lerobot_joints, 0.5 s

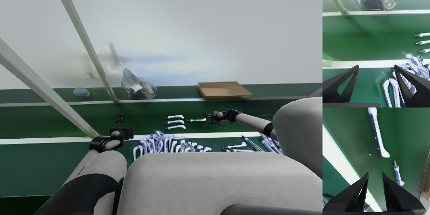R joints -18 60 -37 -93 -13 26 -39, 505 -366 82, 32 0 -95, 91 -29 30, 34. L joints 48 52 33 -149 61 46 20, 381 293 165, 70 1 -71, 1 -100 -1, 89. Torso joints 709. Base. Camera 65 58 701, 70 0 -71, -1 -100 -1
{"right_j1.pos": -18.2, "right_j2.pos": 59.8, "right_j3.pos": -36.9, "right_j4.pos": -93.4, "right_j5.pos": -13.1, "right_j6.pos": 25.8, "right_j7.pos": -38.8, "right_grip.pos": 38, "left_j1.pos": 48.1, "left_j2.pos": 51.7, "left_j3.pos": 32.8, "left_j4.pos": -149.1, "left_j5.pos": 61.1, "left_j6.pos": 46.1, "left_j7.pos": 19.7, "left_grip.pos": 99, "t1.pos": 709.3, "forward.pos": 0.0, "left.pos": 0.0, "turn_left.pos": 0.0}

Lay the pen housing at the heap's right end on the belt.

{"right_j1.pos": -13.8, "right_j2.pos": 68.7, "right_j3.pos": -33.2, "right_j4.pos": -94.8, "right_j5.pos": 0.7, "right_j6.pos": 27.0, "right_j7.pos": -33.8, "right_grip.pos": 44, "left_j1.pos": 48.1, "left_j2.pos": 51.7, "left_j3.pos": 32.8, "left_j4.pos": -149.1, "left_j5.pos": 61.1, "left_j6.pos": 46.1, "left_j7.pos": 19.7, "left_grip.pos": 99, "t1.pos": 709.3, "forward.pos": 0.0, "left.pos": 0.0, "turn_left.pos": 0.0}
